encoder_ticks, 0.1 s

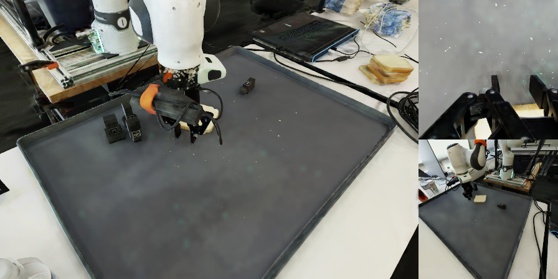R joints -15 26 3 -129 -2 155 -124, 525 -109 10, 0 0 -100, -91 -42 0, 41. Camera 893 -380 466, -50 48 -72, 67 74 3
1876,2348,2082,586,2022,3811,632,41

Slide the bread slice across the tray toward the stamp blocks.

1887,2276,2088,544,2027,3783,646,41
